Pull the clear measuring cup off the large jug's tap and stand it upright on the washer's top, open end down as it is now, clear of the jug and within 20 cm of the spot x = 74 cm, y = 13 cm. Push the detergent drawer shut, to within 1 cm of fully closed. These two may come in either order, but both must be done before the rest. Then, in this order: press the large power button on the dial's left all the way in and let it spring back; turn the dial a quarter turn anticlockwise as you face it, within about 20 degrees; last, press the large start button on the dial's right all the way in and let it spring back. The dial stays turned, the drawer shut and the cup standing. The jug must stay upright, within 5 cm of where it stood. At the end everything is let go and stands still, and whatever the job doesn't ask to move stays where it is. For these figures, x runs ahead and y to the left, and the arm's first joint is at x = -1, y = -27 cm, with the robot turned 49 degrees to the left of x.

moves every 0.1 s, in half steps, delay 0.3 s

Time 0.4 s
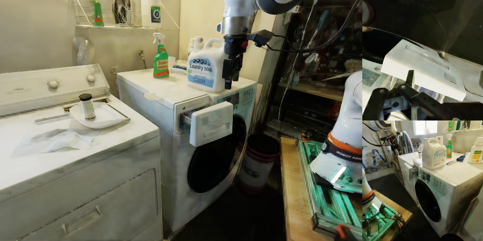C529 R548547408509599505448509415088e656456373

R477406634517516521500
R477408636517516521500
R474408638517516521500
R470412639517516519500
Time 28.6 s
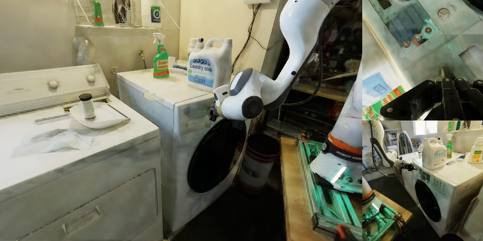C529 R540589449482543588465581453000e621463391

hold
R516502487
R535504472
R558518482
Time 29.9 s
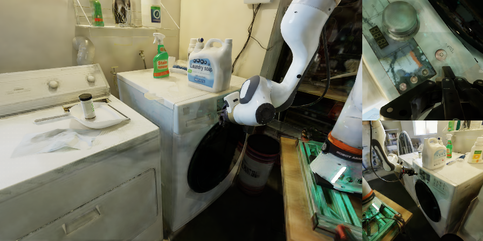C529 R554599453481545587468581452000e621464394

R527510511503500507500
R511500508503500507500
R501496508503500507500
R494494509503502507500
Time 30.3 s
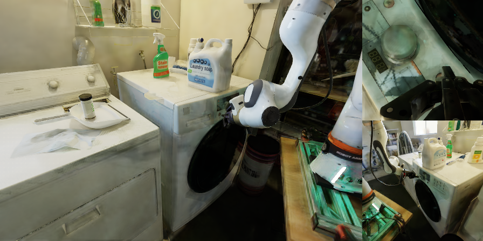C529 R560603457480545587468581451000e621465397

R490494510503502507500
R490496510503502507500
R490498510
R493498507
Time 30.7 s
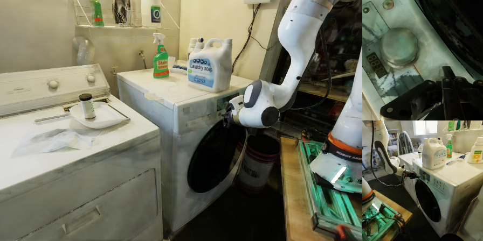C529 R560604459480545587468581451000e620465398

R490498510
R485496516
R483494515503500505500
R482490513503500505500
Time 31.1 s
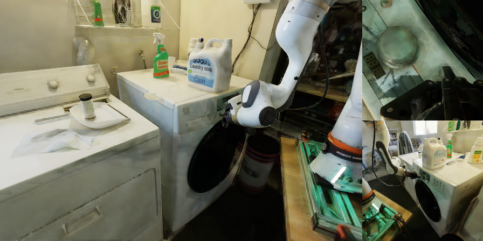C529 R560605461480545587467581451000e619466399

R480488513505500505500
R480488513505500505500
R480488513505500505500
R480488513505500505500
R480488513505500505500
R480488513505500505500
R480488513505500505500
R496488497505500505540
R512488480505500505540
R528484466505500507540
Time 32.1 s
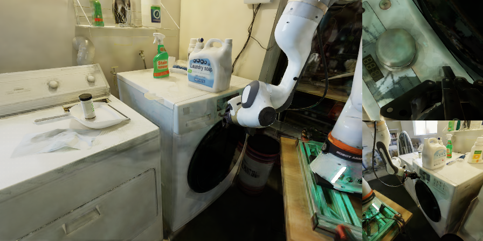C529 R560606461481546587468581451000e619466400

R545480453505500507540
R561468466505500507540
R572450484507500507540
R575434511509500508538
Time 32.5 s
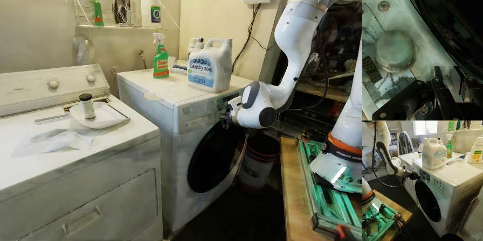C529 R561607460481546587468580450026e619466400

R576428529507500507528
R573434539505500507519
R563440537503500507510
R551450525503500507500
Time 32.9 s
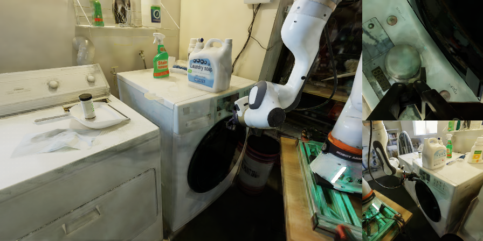C529 R568604460480545587468581451063e623464397

R528464517501500506500
R512474510
R501482508
R499486504
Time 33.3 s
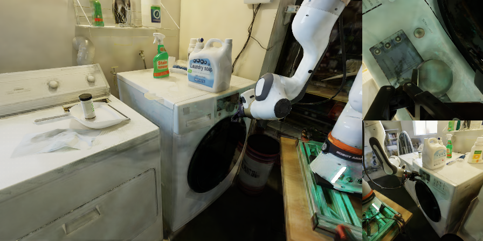C529 R575599468480544587467581451078e630461394

R495488503
R493492503
R491494505
R491498507
